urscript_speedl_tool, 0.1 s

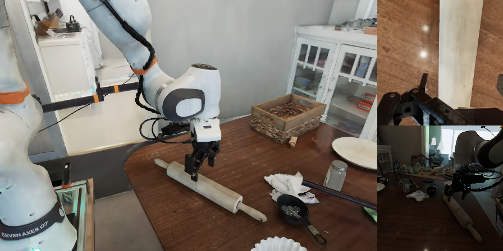R 41 494 585, 0 100 0, 63 0 77, 89. Camera 573, 0 48 88, 100 1 0

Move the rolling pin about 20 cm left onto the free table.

speedl(in_tool([-0.003, 0.004, 0.125, 0.00, 0.00, 0.00]), a=5)
rq_move(0)
